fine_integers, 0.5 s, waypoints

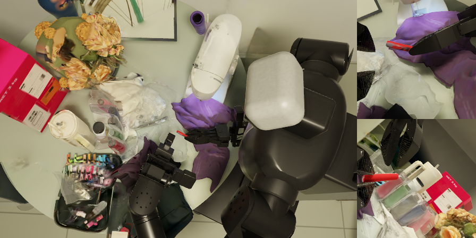R 269 42 150, 89 46 1, 37 -70 -62, 9. L 325 91 188, 12 -61 -78, 10 79 -60, 27. Camera 192 287 1258, 12 -26 -96, -90 -43 0
26860,4206,15034,-17871,1692,-15206,900,32542,9125,18846,872,28297,-9597,2682

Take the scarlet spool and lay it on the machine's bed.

21516,31,15298,-18259,865,-15613,0,35078,11540,18330,-7525,30424,-7867,1864
